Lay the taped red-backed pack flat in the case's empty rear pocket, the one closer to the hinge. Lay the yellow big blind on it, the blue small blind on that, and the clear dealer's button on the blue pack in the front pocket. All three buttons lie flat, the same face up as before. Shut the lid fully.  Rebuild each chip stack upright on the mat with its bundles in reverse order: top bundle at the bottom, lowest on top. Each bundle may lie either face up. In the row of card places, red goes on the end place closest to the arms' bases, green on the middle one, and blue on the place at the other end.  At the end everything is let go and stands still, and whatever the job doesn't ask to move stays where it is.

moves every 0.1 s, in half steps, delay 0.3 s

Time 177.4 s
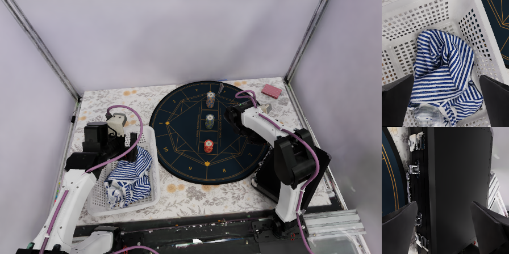C558 R576706358580558515557432454071 L429695349515570570598497482088

R510488497499500490500
R508492501499500492500
R506496503
hold
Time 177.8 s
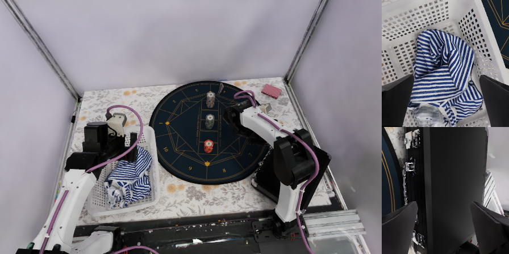C558 R576705357581557515556431455071 L429695349515570570598497482088

hold
hold
hold
hold
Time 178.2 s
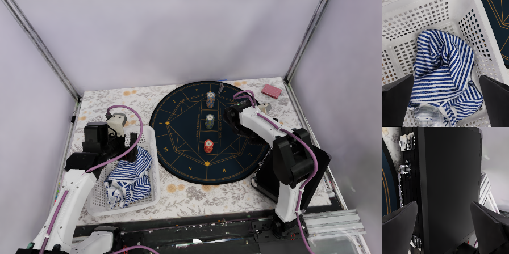C558 R577703357583554514554429455071 L429695349515570570598497482088

hold
hold
hold
hold
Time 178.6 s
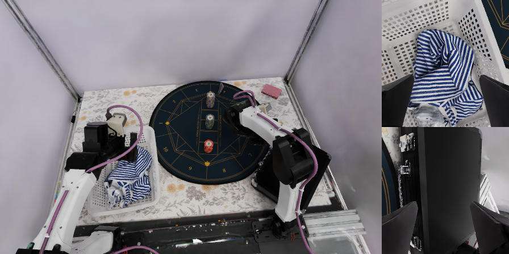C558 R577703357583553515554428455071 L429695349515570570598497482088

hold
hold
hold
hold
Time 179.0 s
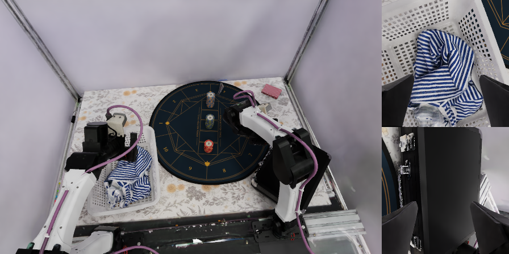C558 R577703357583553515554428455071 L429695349515570570598497482088

hold
